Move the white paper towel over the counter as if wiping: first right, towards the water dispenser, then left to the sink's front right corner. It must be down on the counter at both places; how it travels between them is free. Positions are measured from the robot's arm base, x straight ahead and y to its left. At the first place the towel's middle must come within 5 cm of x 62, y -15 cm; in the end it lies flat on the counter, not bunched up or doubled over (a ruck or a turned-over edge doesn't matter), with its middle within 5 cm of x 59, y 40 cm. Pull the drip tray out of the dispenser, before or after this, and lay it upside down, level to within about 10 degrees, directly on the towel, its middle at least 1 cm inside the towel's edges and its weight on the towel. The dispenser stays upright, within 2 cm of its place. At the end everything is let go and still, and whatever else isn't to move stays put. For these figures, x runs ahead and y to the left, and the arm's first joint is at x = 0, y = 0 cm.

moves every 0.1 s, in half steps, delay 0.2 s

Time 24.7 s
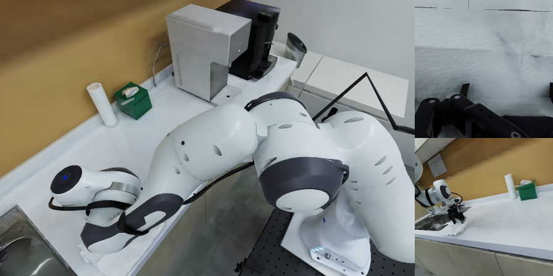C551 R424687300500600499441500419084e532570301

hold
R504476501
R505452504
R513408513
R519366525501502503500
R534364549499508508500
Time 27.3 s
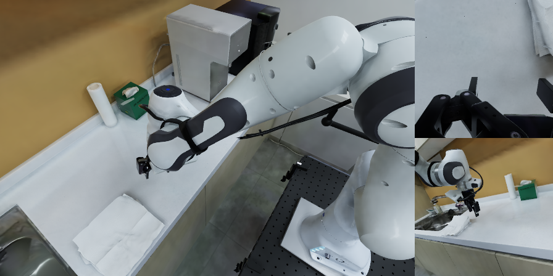C551 R456663342474596488415471455070e566541310

R570466569503520516492
R576466575503522518494
R565468564504516514500
R569468565504518514500
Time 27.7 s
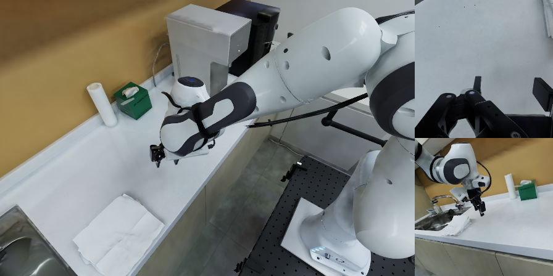C551 R463662351467594488413465465062e571539310

R571468567503520516500
R578468576503522518500
R569470565504516514500
R571472567506518515493
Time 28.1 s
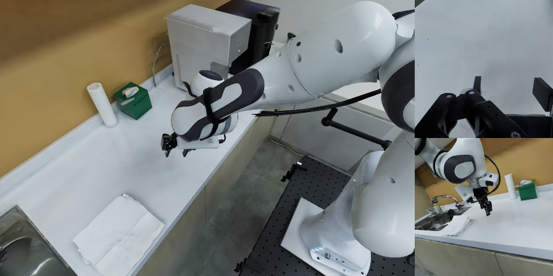C551 R471661360461591489412459474062e575538310

R571472567506520515493
R577474574505522516494
R569476560504518512500
R572476563506518513500
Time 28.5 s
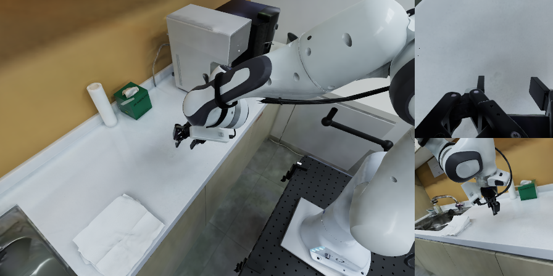C551 R478660369454588491413453483054e579537311

R573476566506520515500
R579476574505522516500
R569478560506518513500
R572478563506518513493
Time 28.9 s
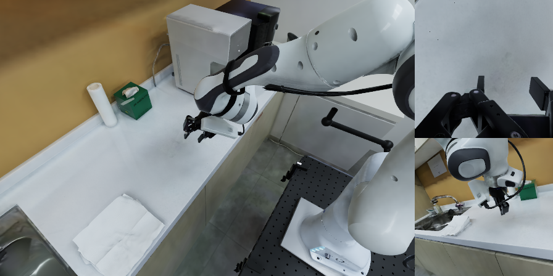C551 R486659379447585495416447492054e581536312

R572478563506518513493
R578480570508520515494
R568480556506516513500
R570482557506518513500
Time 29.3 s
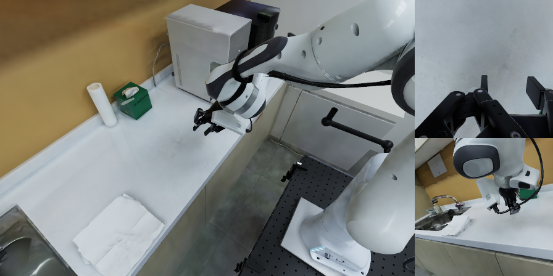C551 R493659389442581501419442500047e583536313

R572484557506518515500
R578486565505520516500
R567486553504516512500
R568490556504516512492
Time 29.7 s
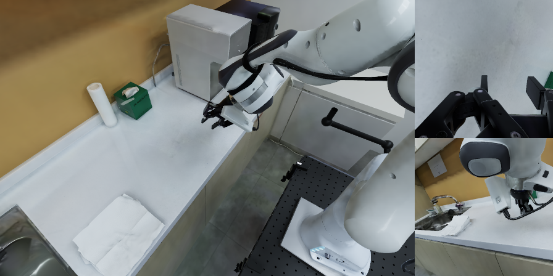C551 R501659398437577508423436507047e584536314

R569494560504518514492
R572496568506520515494
R563496558504516512500
R564496563506516513488
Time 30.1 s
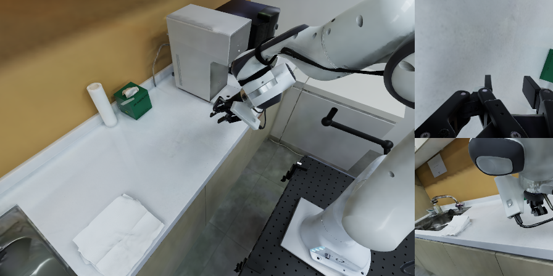C551 R508658405433573514428431513039e585536316

R563496571506518513488
R569496579508520515491
R558496567507516511500
R559498570507516511500
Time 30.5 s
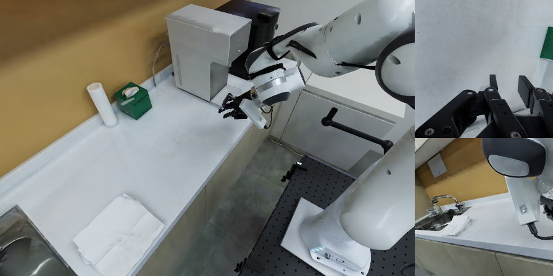C551 R517659414429567522436426519027e586537319

R560498572504518512500
R566500581506520515500
R558500567505516510500
R559504572506516508500
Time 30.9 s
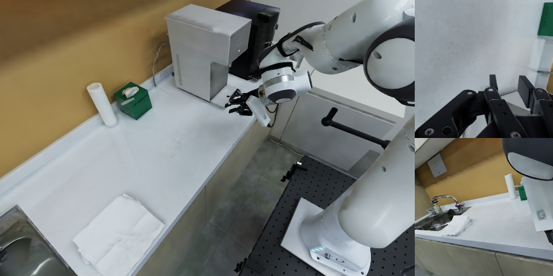C551 R524660424427561529443421523028e586539324

R557508576506516508500
R561510585506518508500
R553508570504514506500
R552514574505512504500
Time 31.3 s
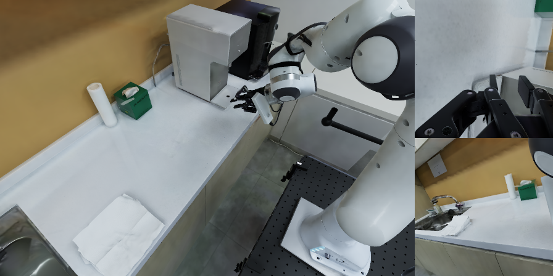C551 R531661433426557536450418526028e585541329

R550518578505512504500
R553522589505514504500
R546518572504512501500
R543524575504510499500
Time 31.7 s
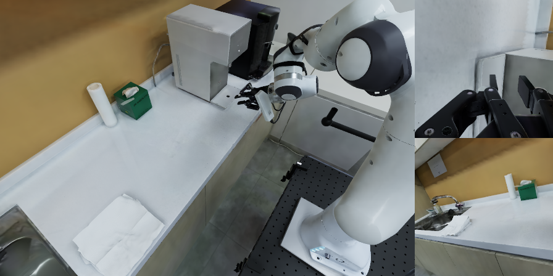C551 R537664443426554541454416528028e583545336

R541526581503508499500
R542530591503510497500
R538524576503508497500
R535530574503508499500
